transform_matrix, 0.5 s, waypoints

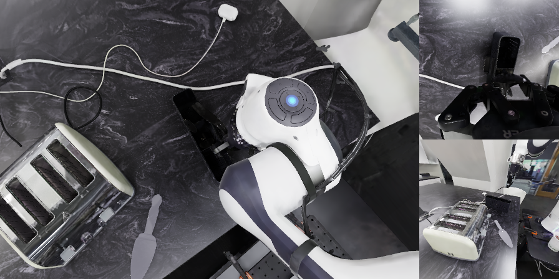R 426 -75 235, 15 6 -99, 11 99 8, 53. Camera 325 83 1029, 17 -15 -97, -65 -76 0
matrix: -0.982 0.115 0.148 0.426 0.125 0.990 0.062 -0.075 -0.140 0.079 -0.987 0.235; gripper: 0.053

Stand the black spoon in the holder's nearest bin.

matrix: -0.973 0.224 -0.055 0.330 0.221 0.973 0.060 -0.023 0.067 0.046 -0.997 0.261; gripper: 0.013
